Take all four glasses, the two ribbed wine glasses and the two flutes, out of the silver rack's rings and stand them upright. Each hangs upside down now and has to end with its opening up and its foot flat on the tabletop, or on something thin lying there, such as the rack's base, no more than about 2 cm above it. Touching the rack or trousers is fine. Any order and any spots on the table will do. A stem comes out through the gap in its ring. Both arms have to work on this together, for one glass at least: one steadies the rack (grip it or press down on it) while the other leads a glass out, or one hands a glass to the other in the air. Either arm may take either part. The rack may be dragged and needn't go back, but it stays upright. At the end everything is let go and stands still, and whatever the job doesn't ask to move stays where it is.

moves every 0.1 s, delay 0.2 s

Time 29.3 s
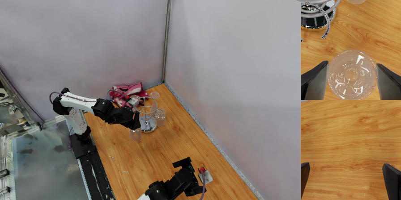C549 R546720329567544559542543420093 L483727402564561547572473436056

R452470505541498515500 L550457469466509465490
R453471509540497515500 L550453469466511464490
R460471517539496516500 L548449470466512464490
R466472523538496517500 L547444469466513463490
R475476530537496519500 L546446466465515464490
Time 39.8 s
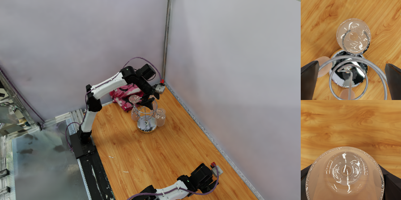C549 R577772338566564540551502414067 L509721430566570471459501409081

R496515490497500502490 L498501499
R497513491497500502490
R498509494
R499503497
R498503499
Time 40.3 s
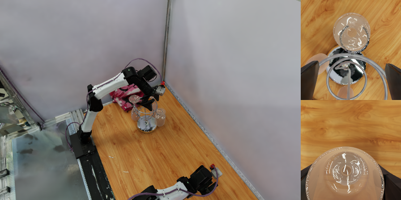C549 R577775335565565538550501414067 L509723430563572470458500409081

R498503499
R498503499 L500498499
R498503499 L500497499
R498503499 L500496499
R498503499 L500496500
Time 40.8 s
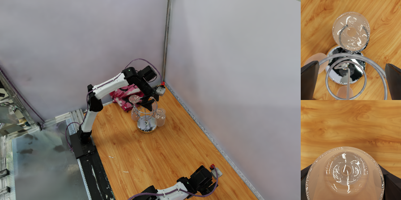C549 R577775335566565539551500414067 L508724430563572470458499409081

R498503499 L500496500
R498503499 L500496500
R498503499 L500496499
R498503499 L500496499
R498502499 L500496499
R498502499 L501497499
R498502499 L501498500
R498502499
R498502499
R498502499
R498502499
R498502499
R498502499499500501526 L502501500
R498502499499500501526 L504503499499500499500
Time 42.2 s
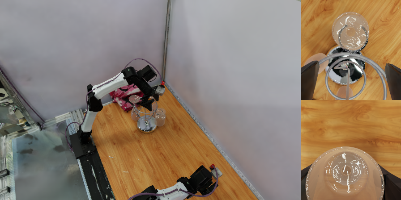C549 R577775335566565539551500414067 L508723430563572470458499409081

R498502499499500501525 L509508497499500497500
L513515495498499496500
R503492502 L516519492497499495500
R503488502 L521518492497499493500
R502477501 L523513491497499493500
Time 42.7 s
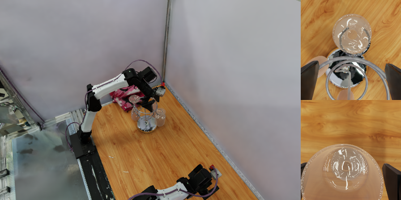C549 R576777334564567537551500414092 L509726430564571470458499409081

R501464501 L523510489498500494500
R502451501502500497500 L521507488498500495500
R504437503503500494500 L519509488498500497500
R507434504505500492500 L516513489
R507441504505500492500 L514515490
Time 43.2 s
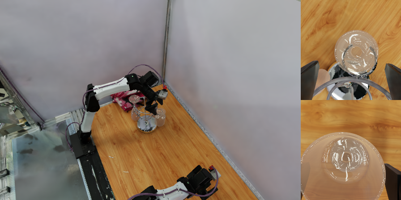C549 R573777333560572535551500414092 L516731428569566469458501409081

R506456504504500494500 L511517492498499502500
R505468503503500495500 L508520493498499504500
R505472503503500495500 L506520495498499504500
R507471504503500494500 L505519496498499505500
R508470505504500494500 L505520496498499505500
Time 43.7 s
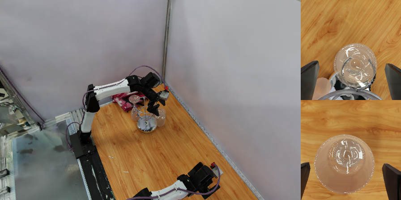C549 R573768333561570536551500414092 L519730426571563469458503409081

R508470505504500493500 L504519496498499505500
R508471505504500493500 L504520496498499505500
R506477504503500495500 L503518497498499505500
R504485503502500496500 L502513499499499504500
R502496502 L500506501
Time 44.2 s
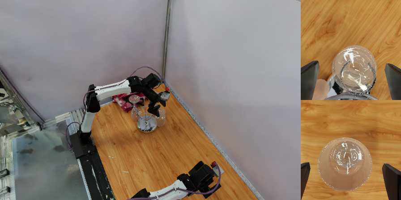C549 R574763333563568537550500414092 L520732425570563468458501409081

R499504500
R499505500 L499498501
R499505500 L499498501
R499505500 L499497500
R499505500 L499497500
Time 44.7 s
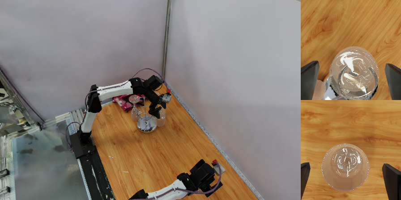C549 R575759334565565538550500414092 L520736425569565468459498409081

R499505500 L499497500
R499505500 L499497500
R498506500 L499497499
R498506499 L499497499
R498506500 L499497500
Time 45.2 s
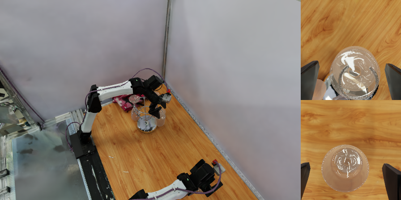C549 R576759334566565538550500414092 L520736425569565468459499409081

R499504500 L499497500
R500502500 L499497500
L499497500
L500497500
R500502500 L500497500
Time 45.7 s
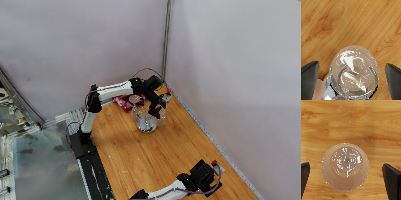C549 R575760334566565538550500414092 L520736425568566468459498409081

R500502501 L500497500
L500497500
L500497500500500499460
L500497500500500499460
L500497500500500499460
L500497501501500499460
L500497501501500499460
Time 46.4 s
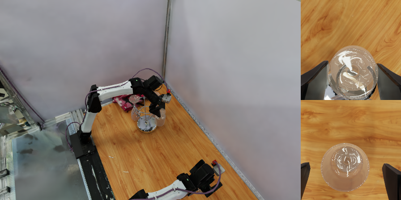C549 R575760334566565538550500414092 L520736425568566468459498409056

L500497501501500499460
L499495499
L498492497
L497490496
L497488494
L498489494
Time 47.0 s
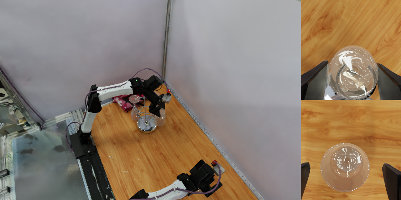C549 R575761334565566538550500414092 L520736425568566468459498409056

L500489496
L501490497
L502491498
L502490498
L502490498500500497490
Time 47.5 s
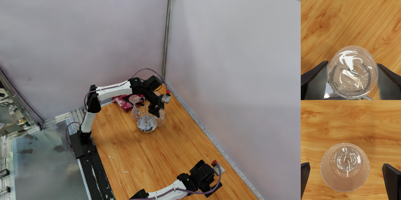C549 R575761334565566538550500414092 L518735424567567468459498409056

L502491499
L502492499
L502494500
L502497500
L502500499
hold
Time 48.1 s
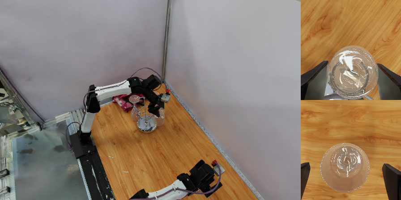C549 R575761334565566538550500414092 L518733424568566469459499409056

hold
hold
hold
hold
hold
hold
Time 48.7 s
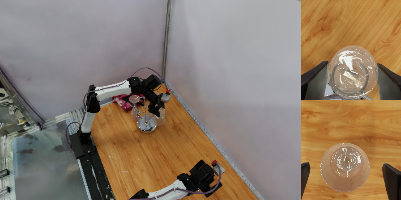C549 R575761334565566538550500414092 L519732424569565469459499409056

L500502500
L499502500
L499502500
L499502500
L499502500
L499502500
L499502500
L500502500
L501502500
L505502498
L509502496
L514502493
L518503491
L520508490
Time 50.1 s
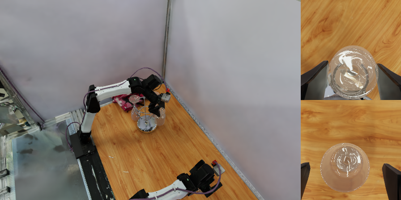C549 R575761334565566538550500414092 L520731423570564469459500409056

L521509490
L516509493500499503490
L511511498500498504490
L505513502500497505490
L503513504500497505490
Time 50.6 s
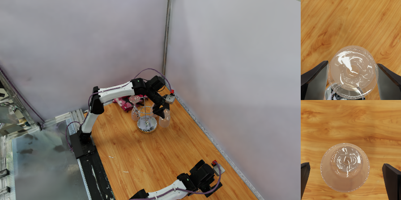C549 R575761334565566538550500414092 L526729418571562466456501410056

L503513504501497505490
L503513504501497504490
L503513504501497504490
L503513504501498504490
L503512503501498504490
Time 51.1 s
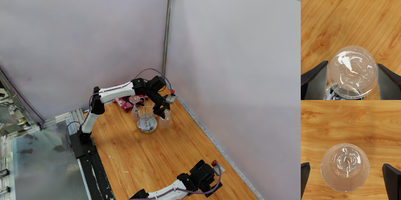C549 R575761334565566538550500414092 L526729418571562466457500410056

L502510502501499503490
L500504501
L498498500
L499496500
L499496500
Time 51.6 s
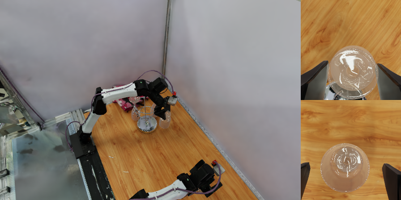C549 R575761334565566538550500414092 L527734419568566468459499409056

L499496500
L499496500
L499496500
L499496500
L499496500
L499496500
L499497500
L499496500
L499497500
L499497500
L499497500
L500497500
L500497500
L500498500
L500498500
R498498499502501501500 L501498499
R496497499503502501500 L502499498
R489489496509505503500 L505498493497499500490
R483482494514508504500 L508497488495497500490
R475469487522512505500 L510494479489494500490
R469457480529516505500 L511494471483491501490
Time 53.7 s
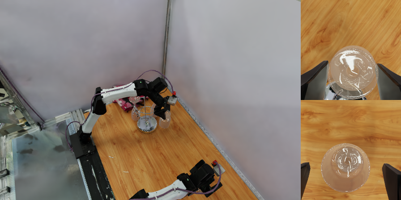C549 R575760334565565538549502413092 L527733419569565468459499409056

R469447477535519504500 L510490467475488501490
R470442477538520503500 L507485466470485500490
R472440481540518501500 L502479468465483500490
R473441483541517500500 L501472469463481498490
R471441488542514500500 L502466471462481496490
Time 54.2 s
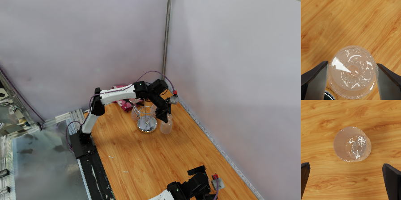C549 R566743325573555542529531409092 L528730410572559464471479407056

R470441491543512499500 L504464472461481495490
R466442499543507500500 L504464472460482494490
R463444504544504500500 L505465473460483494490
R458451513543498502500 L504468470459484494490
R454458520543493504500 L505468469459485494490
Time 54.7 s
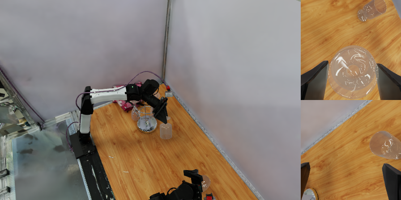C549 R555720320583531548515569429092 L525719401582542461491442419056

R448469531540486509500 L504470465459486495490
R444477540538481511500 L504472463458486496490
R442488544533477515500 L503476462458487497490
R442497543529476517500 L501479462458488498490
R449502536523478517500 L501482469463490499490
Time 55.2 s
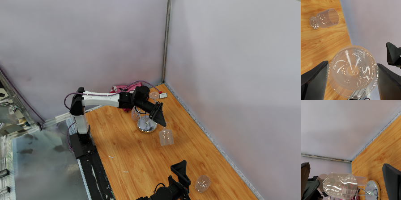C549 R538705328577509563514594469092 L521711387588522459500412452056

R454504529519480516500 L501483476467491499490
R467503519514485511500 L503484487475492498490
R476502511510489508500 L504487495481492497490
R485501505507493504500 L506491501488494497490
R489502502505495502500 L507495503492494497490
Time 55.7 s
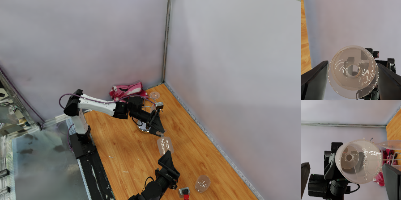C549 R523705340559505580500600493092 L518708373590510458505401487056

R491503502503496501500 L507497503495495497490
R492505501502497501500 L507499503496496498490
R492505501502497501500 L506501502497496498490
R493505501502497501500 L506502502497497498490
R494504501502497501500 L505502502498497498490
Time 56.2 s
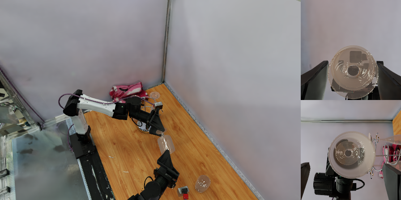C549 R521705341557504582498600497092 L518705374591507460504400493056

R496502501 L505502501
R497500501 L504502501
L503503500
L503505500
L503507500
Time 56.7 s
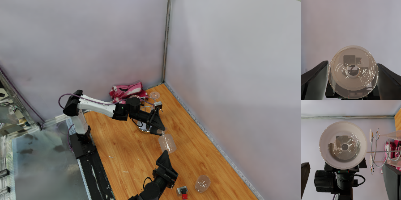C549 R519706341555503583497600499092 L519704374593503463501400496056

L502508499
L502507499
L501504499
L500502500
hold
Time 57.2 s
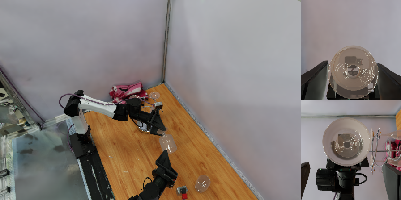C549 R519706341555502584498600499092 L520705374593503463502400496056

hold
R502501502
R504501504
R507500512501501500500
R512500519502502501500
R514498526503503501500
R517494527504504500500
R517486526505505498500
R517480525505505497500
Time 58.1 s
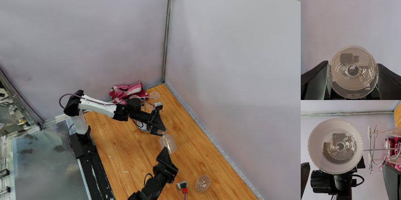C549 R519710348552505585494600498092 L520705374593504463502400496056

R516479523504505497500 L499497499
R515480521504505497500 L499497499
R513481515504504497500 L499497499
R511481510504504497500 L500497500
R510481505503504497500 L500497500
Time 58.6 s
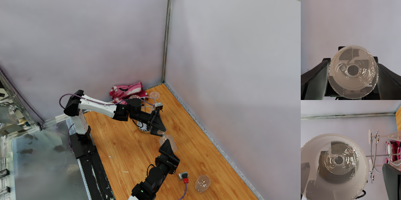C549 R522710358553505585494600498092 L520706374593505463504400495056

R508481502503504497500 L500497500
R508482501503503497500 L500497500
R507484501503503497500 L500497500
R507484501503503497460 L500497500
R506486501503502498460 L500497500
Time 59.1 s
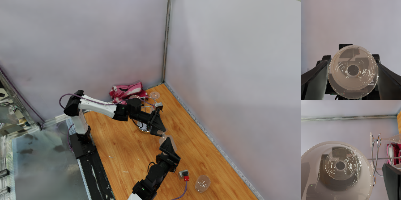C549 R523709359554504584495600499092 L520706374593505463504400495056

R504490501502502498460 L500497500
R503496500501501500460
R502496500501501500460
R502497500501501500460
R502497499
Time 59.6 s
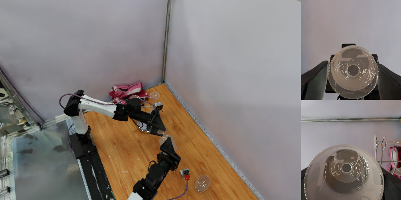C549 R524706360555501583497600501066 L520706374593504463503400495056

R502497499
R501497499
R501497499
R501498499
R501498499
R501498499
R501498499
R501498499
R501498499
R501498499
R501498499
R501498500
R501498500
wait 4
L499501499500501501526
L499501499500501501526
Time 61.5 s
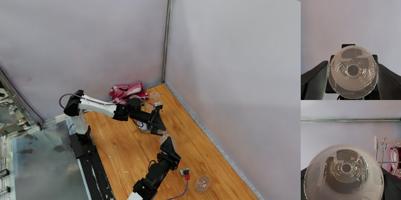C549 R524706360556501583497600501066 L520705374593504464502400495056

L499502499500501501524
R496501501 L502503504
R494503502498496498490 L504503508501496501500
R494503502498496498490 L504503508501495501500
R494503501498497498490 L504503508501495501500
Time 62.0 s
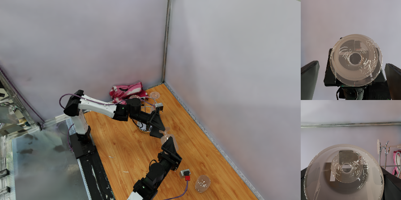C549 R526705360558500581495600503066 L519705372591503459502400496081

R496503499498497498490 L502503509501496501500
R497503496498498498490 L500503510500497501500
R501506491496498497490 L494502517502498501500
R506509485494499496490 L488502523504499501500
R511517484488498493490 L482506533511499502500
R512525486482497491490 L477512536518500504500
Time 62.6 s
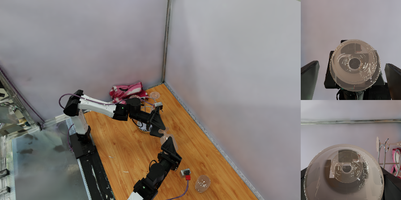C549 R526705359556500583496600502066 L519704374592504462502400496081

R513536495475495488490 L474519536527502507512
R515543503469493486490 L473524535534504509512
R519549510465491484490 L472520538539506510509
R521555510463490483490 L470515540542507509500
R522558507462490482490 L464511545542509508500
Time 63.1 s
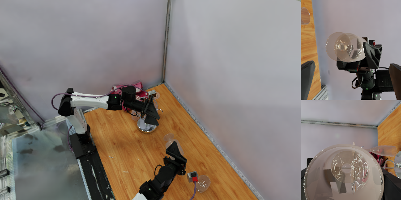C549 R533713356555511583509598481066 L512702390594514468505404473092

R522559505462489482490 L460512547542510508500
R523557503462489481490 L456514551541511509500
R524556502462489481490 L454514552540512509500
R526555499462489481490 L452517552538514509500
R527555497461489481490 L452519552536516509500
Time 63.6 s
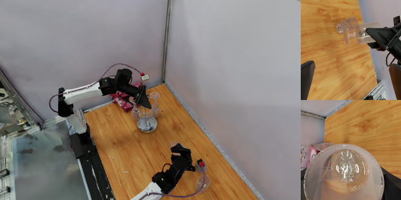C549 R543731361550534580532578446066 L500698411592531478508428431092

R527554496461489481490 L454526550533518509500
R525554494460489481490 L458532548530520509500
R523552494461489481490 L463541545527523509500
R520551494462488482490 L466546541524525509500
R516549493467489484490 L471551535521528507500
